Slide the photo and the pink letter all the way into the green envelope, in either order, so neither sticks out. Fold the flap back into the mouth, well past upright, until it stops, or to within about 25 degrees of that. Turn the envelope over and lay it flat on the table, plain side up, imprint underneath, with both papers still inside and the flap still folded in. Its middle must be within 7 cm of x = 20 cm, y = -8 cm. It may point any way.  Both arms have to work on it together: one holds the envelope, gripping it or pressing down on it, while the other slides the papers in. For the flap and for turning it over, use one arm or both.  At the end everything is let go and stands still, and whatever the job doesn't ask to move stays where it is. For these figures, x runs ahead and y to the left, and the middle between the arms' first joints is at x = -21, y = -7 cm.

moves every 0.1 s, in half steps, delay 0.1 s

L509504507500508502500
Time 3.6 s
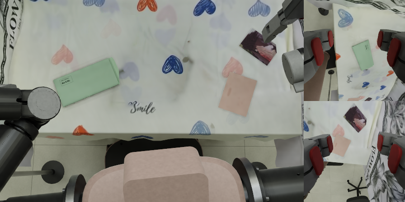C579 R598725344502600499599498512104e601669309 L395745291501596527496473596104e440679281

R500498504 L523508515498514502500
R500498504 L526508517498516502500e505536494
R498498504 L527508515498518502500e496542498
R498498504 L519510514498516504500
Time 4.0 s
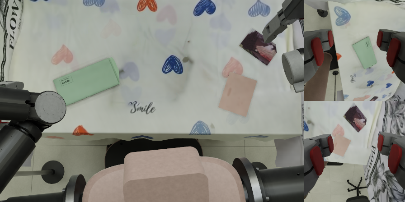C579 R598725344502600499599498512106e601669309 L399747295501597525509475596106e442683280

L523510515498516504500
L525508515496518504500e503532492
L527508515496518502500e492538497
L519510514498516504495
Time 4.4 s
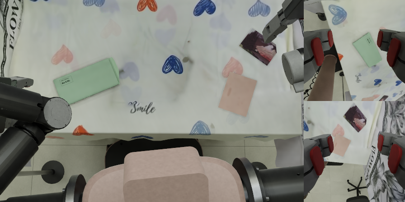C579 R598725344502600499599498512106e601669309 L403749298501597522522478595106e444689278

L523510515498516504495
L525510515498516502500e499526492
L525510515498516502500e488532497
L511506507498510502500
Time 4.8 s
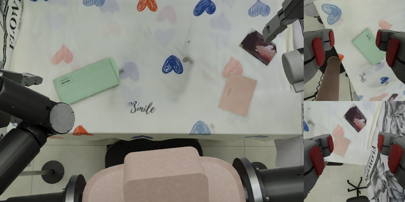C579 R598725344502600500599498512106e601669309 L408751302501598521534480592101e444694276

L513506508498510502500
L521510512498514502500
L525512513498516502500e495524493
L525512515498516502500e491528495
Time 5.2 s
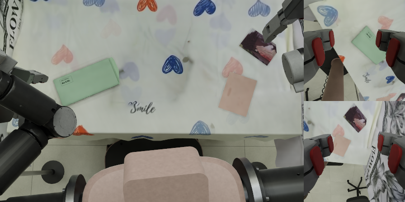C579 R598725344502600500599498512106e601669309 L411753305501598519543482588101e445697275

L511506507498510502500
L513506508498508502500
L521512512498512504500
L523514513498516502500e495520493
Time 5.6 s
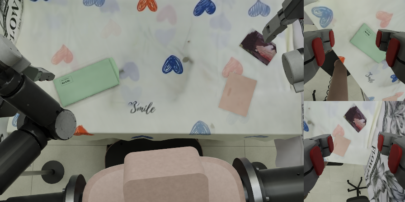C579 R598725344502600500599498512106e601669309 L413755307500598517552485584101e444701274

L523512513498516502500e486522498
L511508509500510504500
L515508508498510502495
L519512512498514502495
